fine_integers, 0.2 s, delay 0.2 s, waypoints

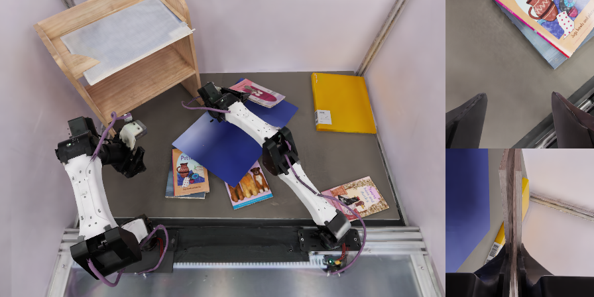R 540 -48 121, 79 -47 -40, 37 -16 92, 5. L 206 315 210, 45 -45 -77, -69 -72 1, 59. Camera -166 12 954, 48 4 -87, 0 -100 -4
53964,-4795,12101,17446,10508,6296,490,20642,31461,20982,25376,-10211,9037,5896

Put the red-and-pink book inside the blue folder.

54526,-4067,8656,17600,10716,6604,0,20618,31421,21027,25414,-10195,8946,5994
